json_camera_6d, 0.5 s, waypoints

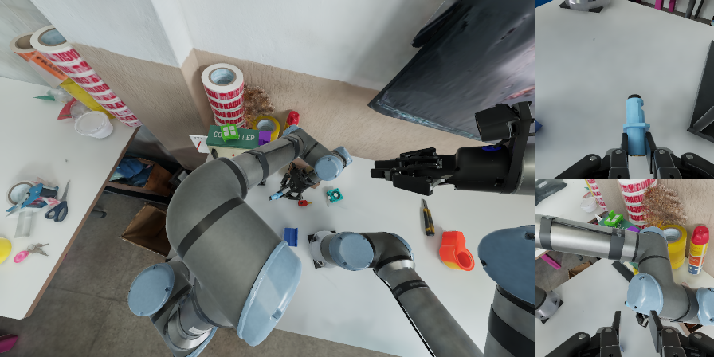R 254 -22 365, -69 -4 73, 63 -54 56, 34. L 60 72 732, -69 50 52, -40 -87 30, 21. Camera 762, 7 -38 -92
{"right": {"position": [0.254, -0.022, 0.365], "rotation": [-0.369, -0.839, -0.401, 0.626, -0.543, 0.560], "gripper": 0.034}, "left": {"position": [0.060, 0.072, 0.732], "rotation": [-0.603, 0.003, -0.798, -0.399, -0.867, 0.298], "gripper": 0.021}}

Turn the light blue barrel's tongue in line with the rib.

{"right": {"position": [0.255, -0.022, 0.364], "rotation": [-0.376, -0.831, -0.409, 0.614, -0.554, 0.562], "gripper": 0.034}, "left": {"position": [0.058, 0.073, 0.743], "rotation": [-0.600, -0.032, -0.799, -0.361, -0.880, 0.307], "gripper": 0.000}}
